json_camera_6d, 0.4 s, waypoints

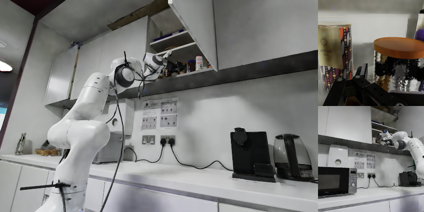R 194 -299 1281, 88 18 43, 47 -23 -86, 87. Camera 131, 4 -96 27
{"arm": {"position": [0.194, -0.299, 1.281], "rotation": [0.055, -0.958, 0.282, 0.466, -0.225, -0.856], "gripper": 0.087}}

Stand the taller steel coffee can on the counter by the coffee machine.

{"arm": {"position": [0.202, -0.303, 1.281], "rotation": [0.033, -0.963, 0.267, 0.455, -0.223, -0.862], "gripper": 0.088}}
